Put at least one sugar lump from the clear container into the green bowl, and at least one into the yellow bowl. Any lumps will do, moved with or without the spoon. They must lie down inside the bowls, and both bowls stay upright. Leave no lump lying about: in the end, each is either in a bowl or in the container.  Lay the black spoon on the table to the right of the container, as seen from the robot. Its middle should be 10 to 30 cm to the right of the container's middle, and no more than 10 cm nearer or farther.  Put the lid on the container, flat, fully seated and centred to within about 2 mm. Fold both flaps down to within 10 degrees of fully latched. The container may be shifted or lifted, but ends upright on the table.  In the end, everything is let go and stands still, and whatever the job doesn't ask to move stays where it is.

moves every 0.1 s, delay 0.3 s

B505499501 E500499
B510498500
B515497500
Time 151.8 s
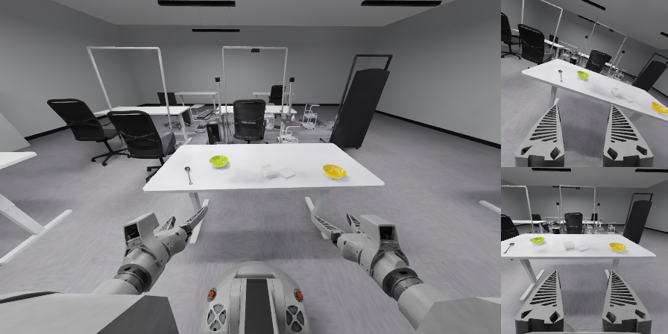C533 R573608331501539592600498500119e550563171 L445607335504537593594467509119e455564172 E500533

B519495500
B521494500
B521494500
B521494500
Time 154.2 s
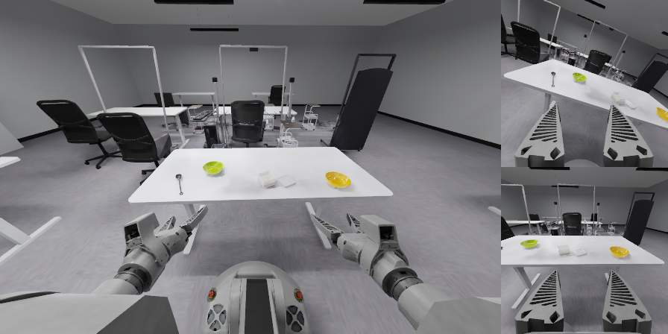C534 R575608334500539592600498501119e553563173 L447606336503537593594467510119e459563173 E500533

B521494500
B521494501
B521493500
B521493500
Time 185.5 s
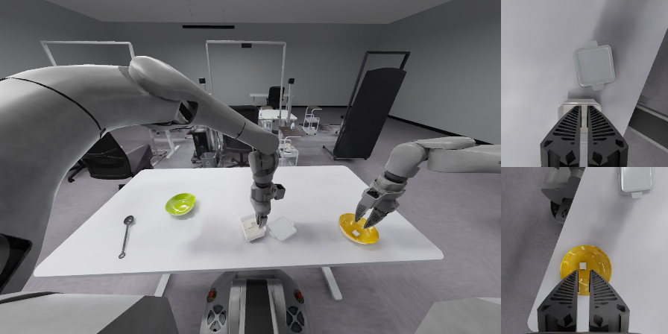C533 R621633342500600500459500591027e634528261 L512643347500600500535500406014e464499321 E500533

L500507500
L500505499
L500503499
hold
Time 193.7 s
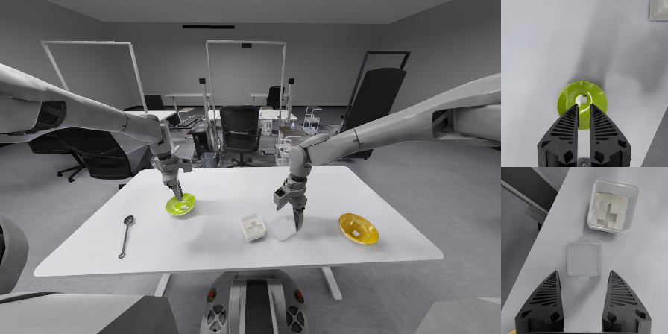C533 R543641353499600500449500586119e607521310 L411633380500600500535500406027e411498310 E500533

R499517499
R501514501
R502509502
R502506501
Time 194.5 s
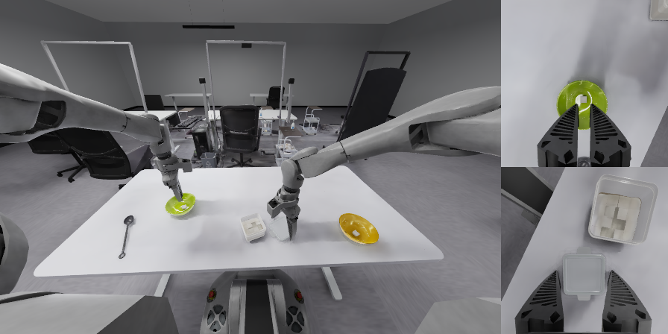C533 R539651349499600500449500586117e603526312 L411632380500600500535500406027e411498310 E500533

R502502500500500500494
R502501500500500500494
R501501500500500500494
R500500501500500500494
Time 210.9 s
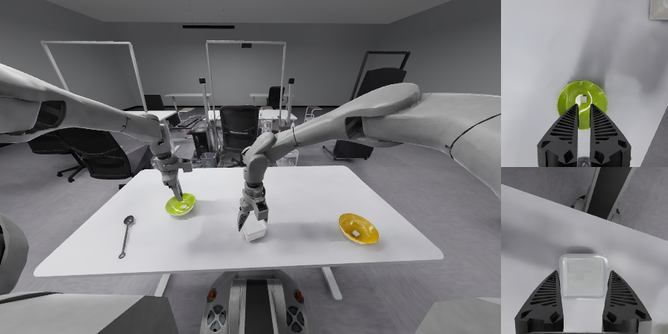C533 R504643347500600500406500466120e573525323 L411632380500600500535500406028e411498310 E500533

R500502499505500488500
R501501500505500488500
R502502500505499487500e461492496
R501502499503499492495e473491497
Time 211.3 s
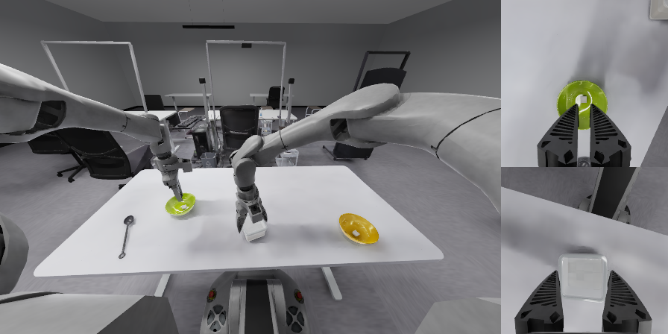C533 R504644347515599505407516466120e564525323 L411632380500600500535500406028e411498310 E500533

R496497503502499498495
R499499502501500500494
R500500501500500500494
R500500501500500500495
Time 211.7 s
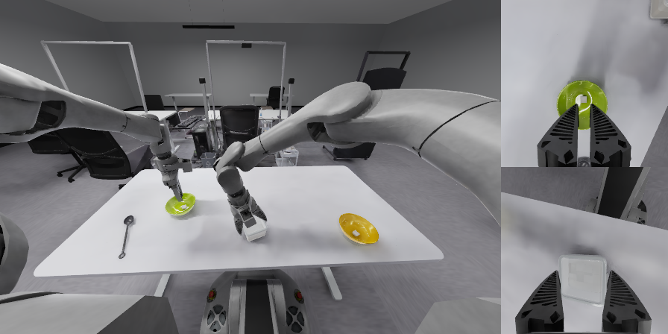C533 R505644347526596509410528466115e554524323 L411632380500600500535500406028e411498310 E500533

R500500500500500500494
R500500499500500500507
hold
hold
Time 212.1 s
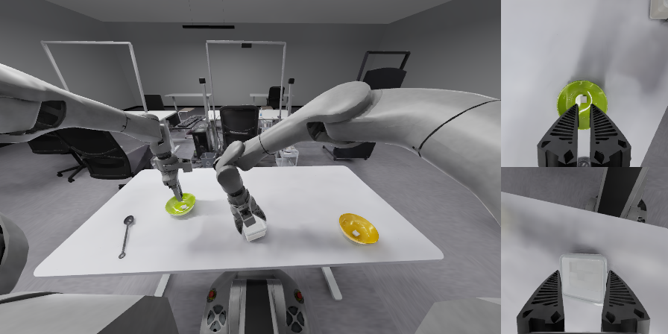C533 R504644348526596510410528467113e554524322 L411632380500600500535500406028e411498310 E500533

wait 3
R500500500500500500514
R500500500500500500508
R500500500500500500506
hold
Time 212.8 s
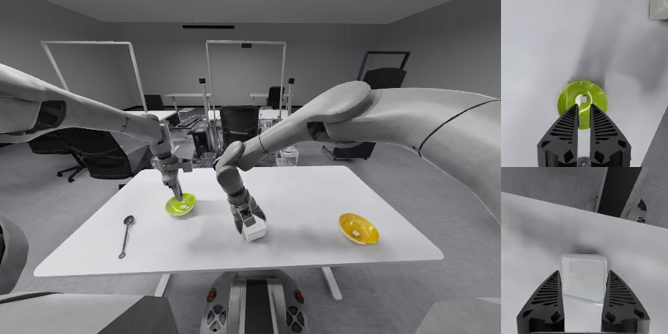C533 R504644347526596510410528466115e554524322 L411632380500600500535500406028e411498310 E500533

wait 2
R501498501498500505500
R502496501496500510500
R503494502496500512500
R501493502496500512500e531487501
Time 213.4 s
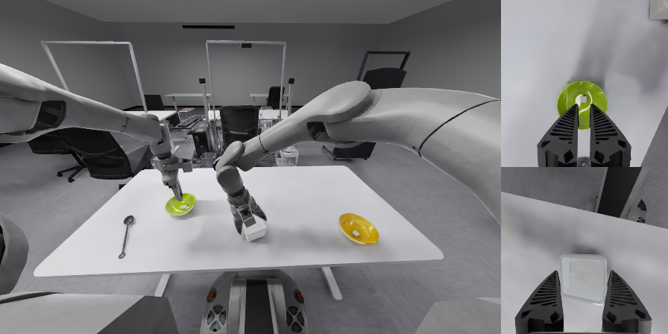C533 R504644347523597508409525466119e557523323 L411632380500600500535500406028e411498310 E500533

R500493502495500512500e530491499
R503493503496500511500
R503498502496500511500
R501502501495500512500
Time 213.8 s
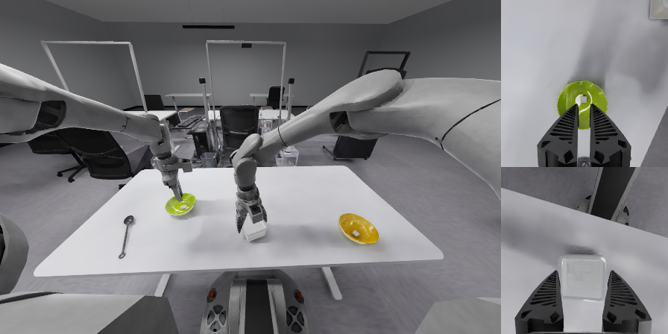C533 R504643347506600502407506465119e568520323 L411632380500600500535500406028e411498310 E500533

R501504500495500512500
R501504500495500512500
R500504499495500512500
R499504498495501512500
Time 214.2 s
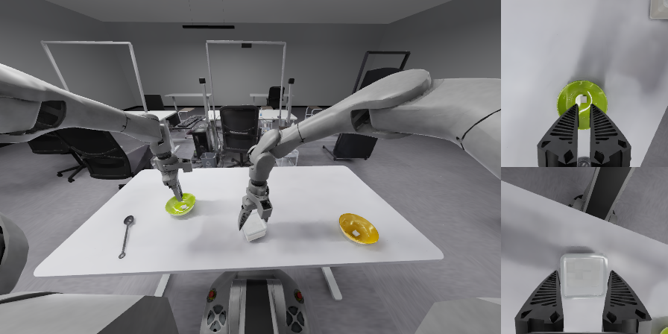C533 R504643348489599496407489465119e579521322 L411632380500600500535500406028e411498310 E500533

R500503498497501507495
R502502499499500502495
R500500500500500500494
R500500500500500500494
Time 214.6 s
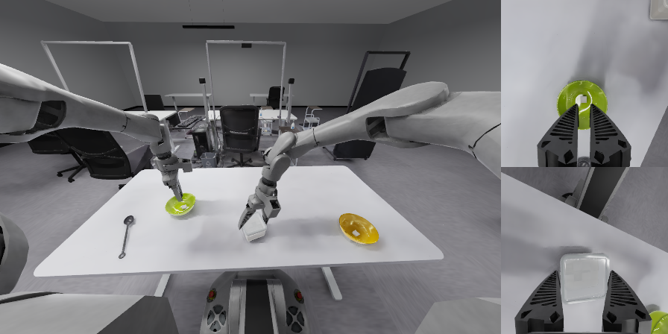C533 R504644347475596491410473467118e587525320 L411632380500600500535500406028e411498310 E500533

R500500500500500500495
R500500500500500500494
R501500500500500500507
hold
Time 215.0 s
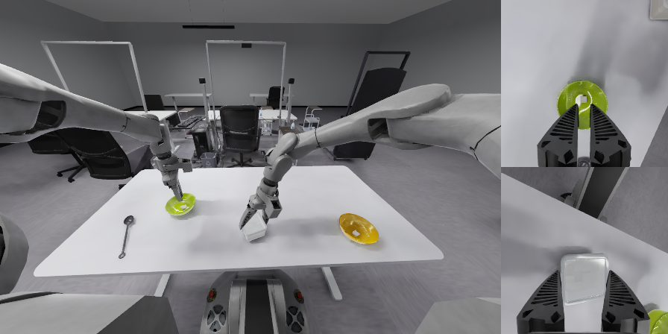C533 R503644347474596491410473467113e588526319 L411632380500600500535500406028e411498310 E500533

hold
hold
hold
hold
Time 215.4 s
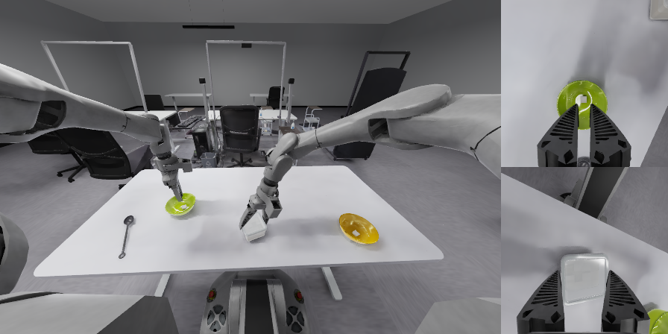C533 R504644347474596491410472467113e588526319 L411632380500600500535500406028e411498310 E500533

R500500500500499500514
R500500500500499500508
R500500500500500500506
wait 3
R500494501501500496500
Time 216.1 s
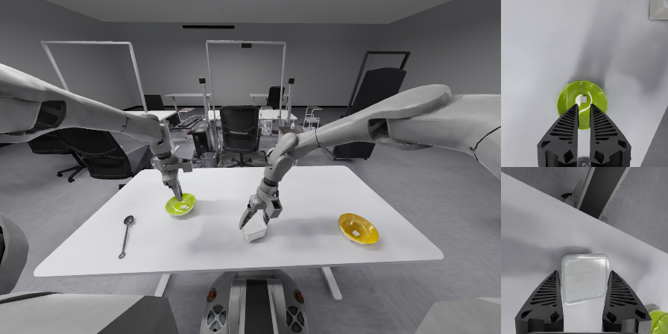C533 R504644347474596491410473466119e586524320 L411632380500600500535500406028e411498310 E500533

R501488501503500491500
R501480502506500486500
R500475502508500483500
R499480502506499486460
R499488502504498491460
R500498502503499496466
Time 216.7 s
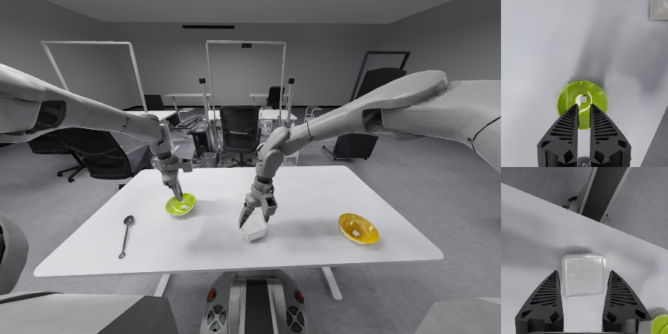C533 R504637347492600496406491466119e580519321 L411632380500600500535500406028e411498310 E500533

R500505501501500498491
R501508501
R502509500
R502506499
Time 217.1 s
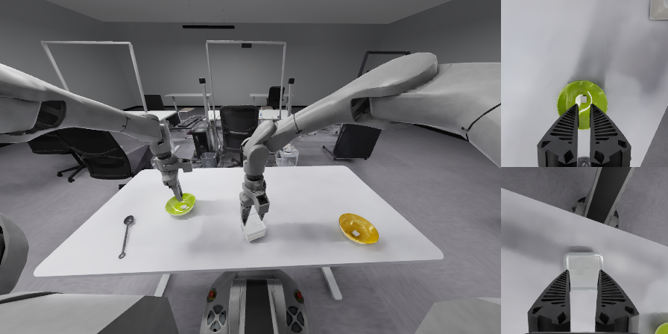C533 R503635347500600500406500465066e574515322 L411632380500600500535500406028e411498310 E500533

R502505499e503507500
R502497500500500500540e504502500
R502488500500500500540
R498479510500500500539
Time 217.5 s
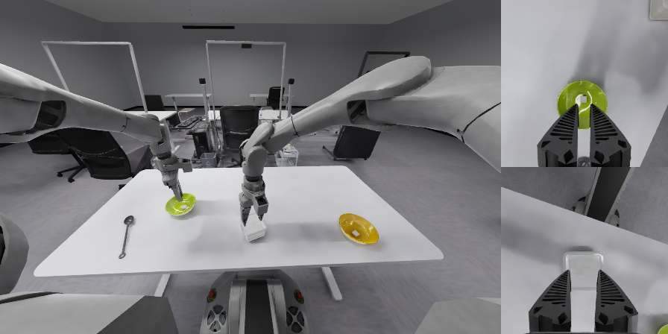C533 R501637348500600500407500464073e571516323 L409633379500600500536500407028e409499309 E500533

R493472520500500500520
R494479519500500500510
R496486513
R498493506
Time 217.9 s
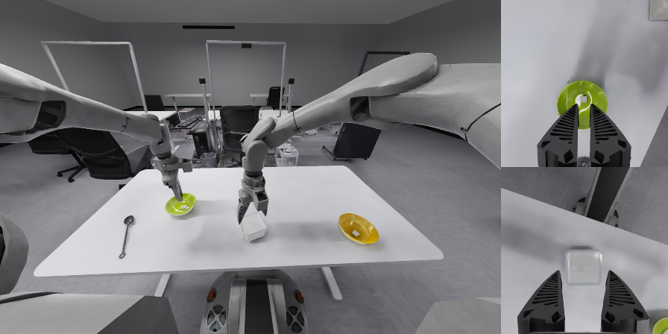C533 R502629351500600500406500466118e572514323 L411632380500600500535500406028e411498310 E500533

R499497501
hold
hold
hold
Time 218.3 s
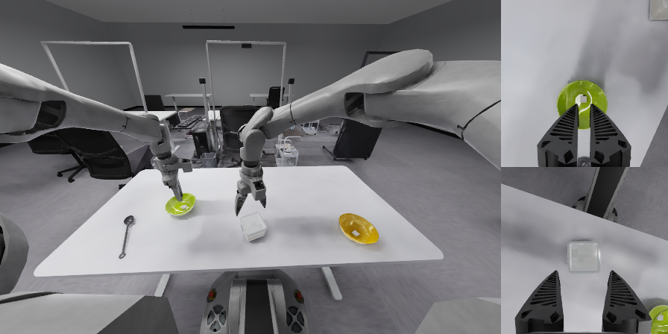C533 R501626355500600500406500466119e571513323 L411632380500600500535500406028e411498309 E500533

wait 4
R510500500 L492501496500506500500
R520500499 L484501493500512500500
R540499499 L470500485500523500500
R556498499 L459498479500532499500
R563497499 L455497476500535498500
R565497497e556502481 L452497477500536498500
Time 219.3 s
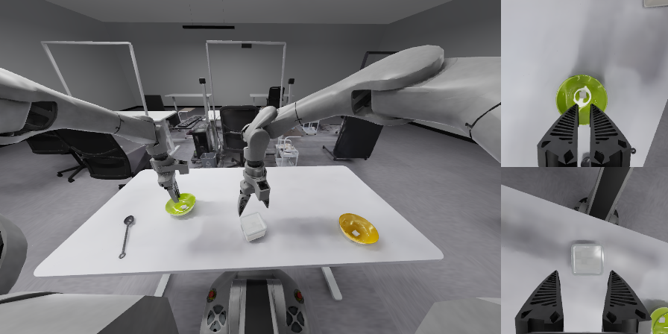C533 R509626353500600499406500465119e578512321 L403633377498600500517500401028e407498306 E500533

R565497497e555507477 L451498475500536499500
R565498496 L449499473500536499500
R566498495 L452500474500535499500
R539498497 L470502481499522499500
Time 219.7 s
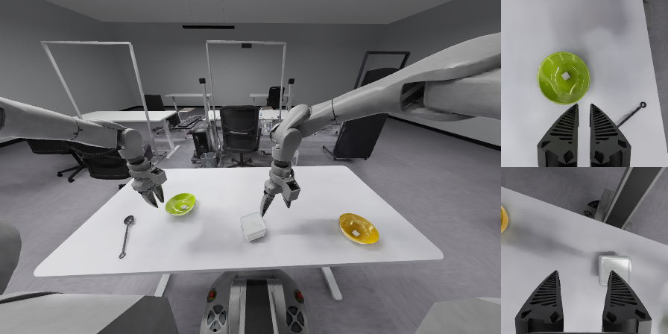C533 R535624352500600500407500464119e597510314 L383632367499600500465500406028e399501300 E500533

R538498497 L471503478498522499500
R554499496 L465502480499527500500
R566499495e535517467 L465503474497526500500
R565498494e531519467 L478503481497519499500
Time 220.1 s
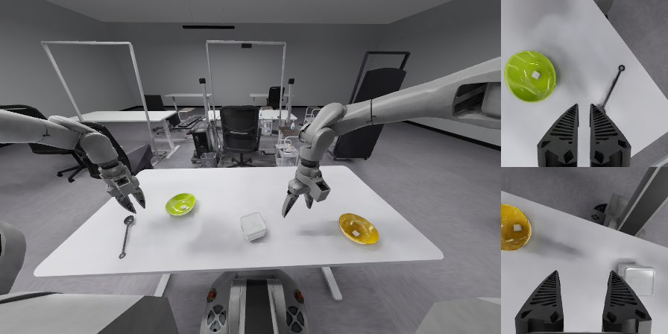C533 R555623351500600500406500465119e612513304 L366631361499600503431501428028e398506301 E500533

R565501492 L484502485498514499500
R564500493 L493501490498508499500
R564500493 L500500496
R554501491 L501501498
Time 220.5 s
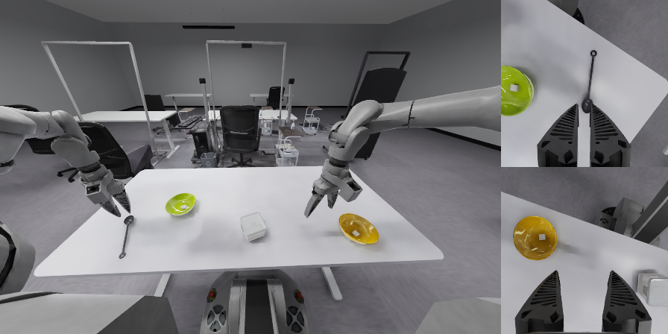C533 R581622349500600501407501464119e623517293 L355632354499600501414500449028e402510306 E500533

R545503489 L500501497
R531498497 L500501497
R520494503 L500501497
R510498501 L500501498
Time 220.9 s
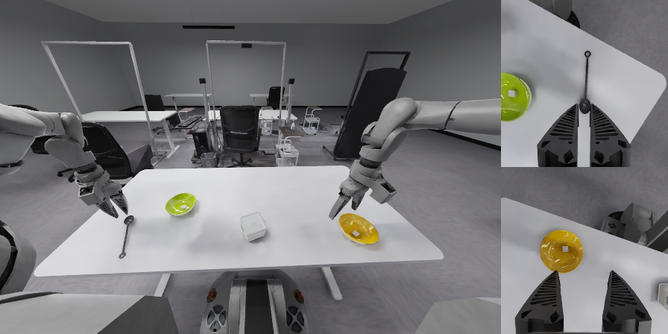C533 R604623346500600499406500465119e628521284 L355632354500600501413500451028e403511307 E500533

R504499500
R502501499
R502502499
R501502498
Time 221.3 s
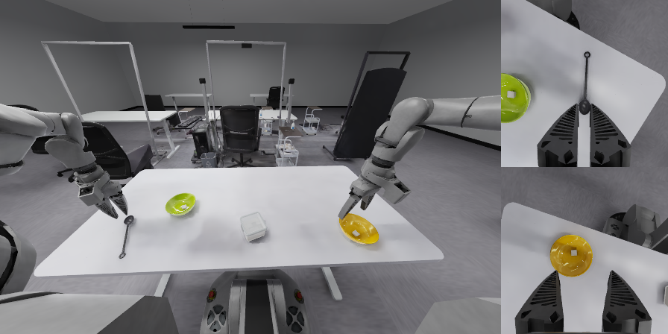C533 R609621347500600500406500465119e629519281 L355632354500600500413500451028e404511307 E500533

R501502498
hold
hold
hold
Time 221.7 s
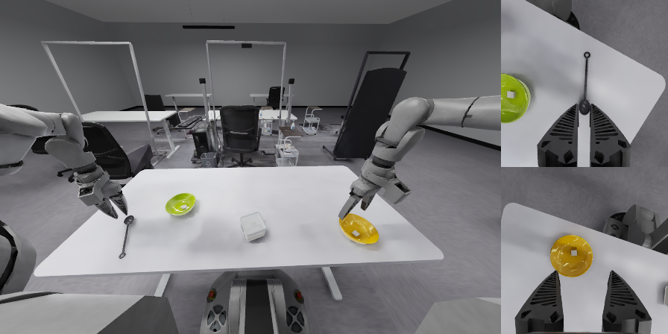C533 R609622346500600500406500465119e629519281 L355632353500600500413500451028e403511306 E500533

L503507494500501500500
L506515488500503500500
L509524486502504499500
L511531484502504499500
L509530490
L505525498
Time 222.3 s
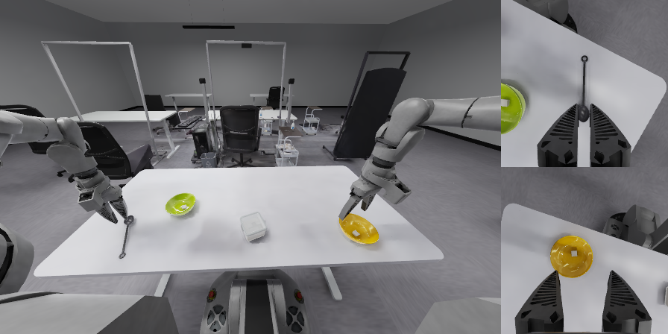C533 R609622346500600500406500465119e629519281 L357639348499600498411499455028e398510302 E500533

L502519500
L502514501
L502507503501500500495
L501502504501500500495
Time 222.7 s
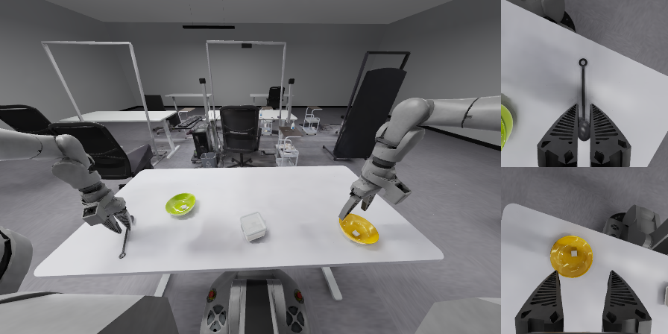C533 R609622346500600500406500465119e629519281 L358649344500600499410499456028e394511297 E500533

L501500504501500500492
L500499504501500500492
L500500504501500500492
L500500504501500500494
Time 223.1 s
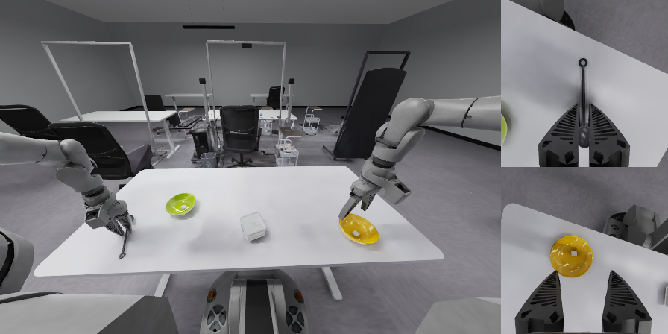C533 R609622346500600500406500465119e629519281 L359651344500600499410500457017e394512298 E500533

L500499503501500500495
L500499502501500500495
L500500501500500500495
L499500500500500500495e502500503
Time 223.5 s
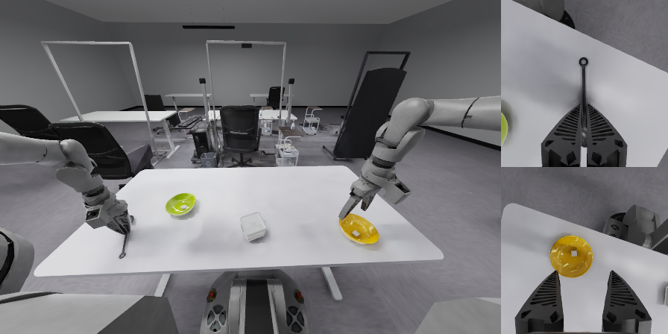C533 R609622346500600500406500465119e629519281 L359651345500600500410500457007e394512298 E500533

L500501499500500500495
L501499502500500500495
L502488502500500500506
L501477500
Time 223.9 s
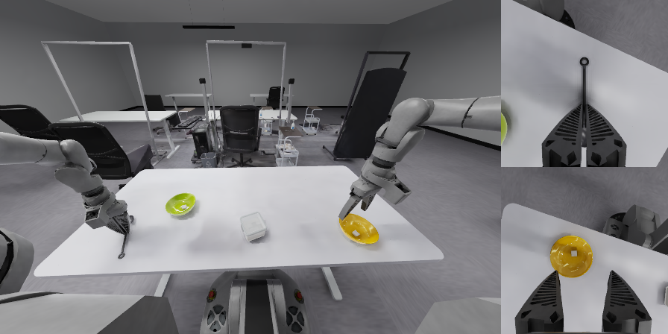C533 R609622346500600500406500465119e629519281 L359651344500600500410500457006e394511298 E500533

L502461500
L501451499
L502460502
L502473502
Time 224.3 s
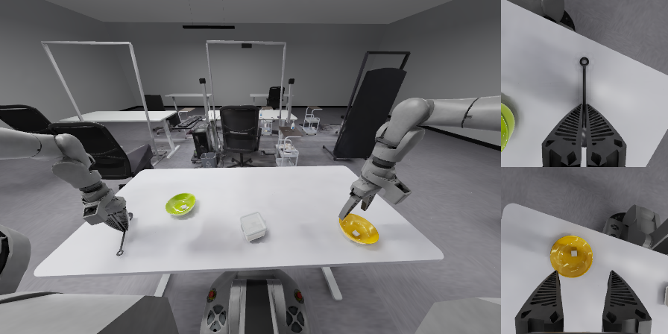C533 R609622346500600500406500465119e629519281 L358642345499600499410499457006e393507295 E500533

L501488499
L501496498
L501500497
L501501497
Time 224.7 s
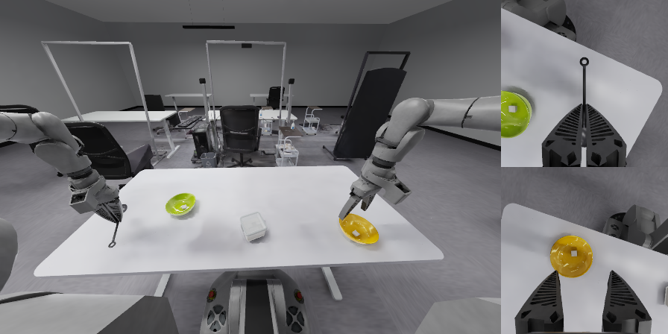C533 R609622346500600500406500465119e629519281 L359630346499600500410500457006e392501291 E500533

L501501497
L501501497
hold
hold
hold
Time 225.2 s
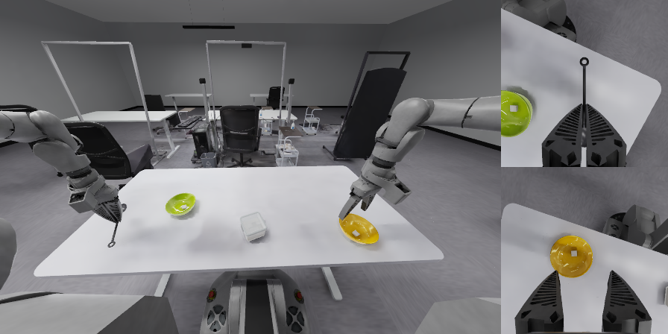C533 R609622346500600500406500465119e629519281 L359631345499600500410500457006e392501291 E500533

hold
L510499500
L521499501
L539497505
L553496506
L562494508
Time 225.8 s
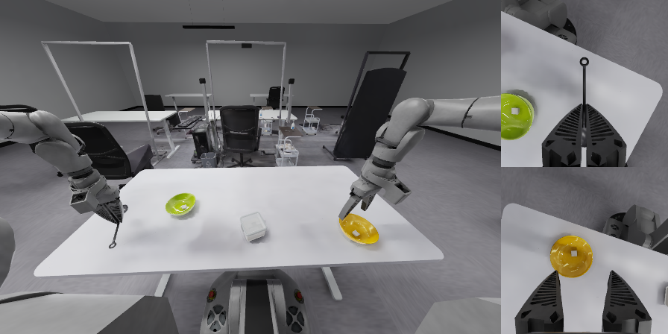C533 R609622346500600500406500465119e629519281 L363631344500600499410499457006e391500289 E500533

L564494509
L564494509
L564495507e498500497
L564496506e502500504
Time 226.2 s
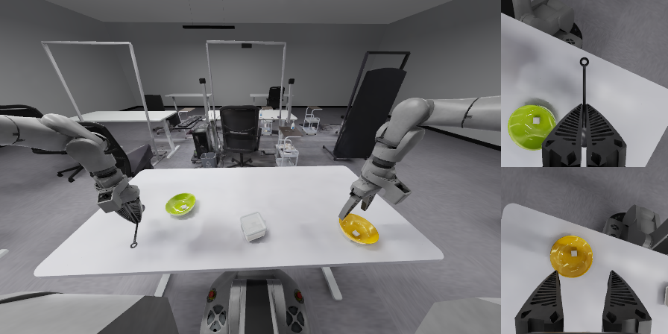C533 R609622346500600500406500465119e629519281 L388630345500600499410500457006e388497283 E500533

L565501500
L564500501
L563499503
L562500502
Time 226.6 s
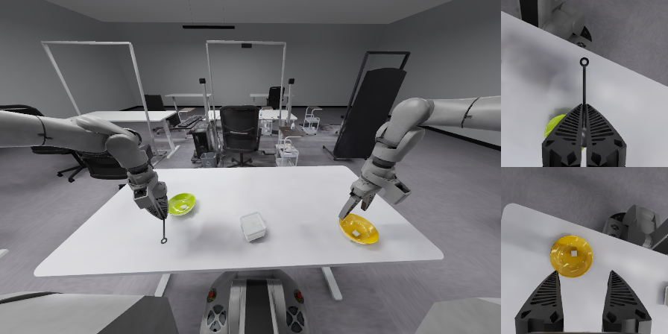C533 R609622346500600500406500465119e629519281 L415627347501600500410501457006e390495284 E500533

L563500501
L563501500
L563501500
L564502501
